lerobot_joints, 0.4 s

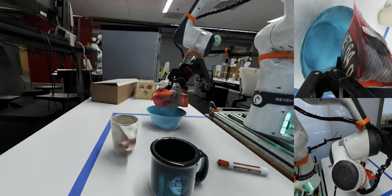R joints -12 -4 -34 -160 68 135 -53, 331 -158 139, 52 46 -72, 60 40 69, 73. Camera 500 466 258, -9 -97 -22, -100 8 6
{"j1.pos": -12.4, "j2.pos": -4.0, "j3.pos": -34.1, "j4.pos": -160.2, "j5.pos": 68.4, "j6.pos": 134.6, "j7.pos": -52.9, "grip.pos": 81}

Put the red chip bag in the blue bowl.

{"j1.pos": -7.5, "j2.pos": 5.6, "j3.pos": -29.8, "j4.pos": -151.7, "j5.pos": 49.2, "j6.pos": 136.8, "j7.pos": -19.7, "grip.pos": 82}
